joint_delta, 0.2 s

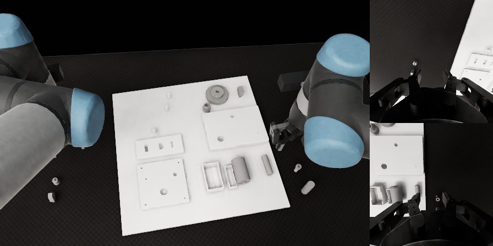R joints -197 -81 121 -130 -90 -25, 485 -253 94, -1 0 -100, 15 -99 0, 51. L joints -193 -80 113 -114 -97 -31, 473 244 114, -19 -8 -98, 32 -95 2, 51. Camera 153 -8 760, 50 0 -87, -1 -100 0

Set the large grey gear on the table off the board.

R506507488503500506499 L500500500500500500499
